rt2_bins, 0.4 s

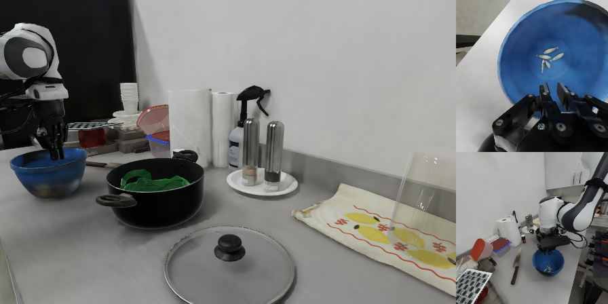R 437 292 115, 2 0 -100, 69 72 1, 21. Camera 239 -596 368, 68 68 -29, 71 -70 2

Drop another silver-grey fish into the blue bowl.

0 149 90 140 124 125 117 195
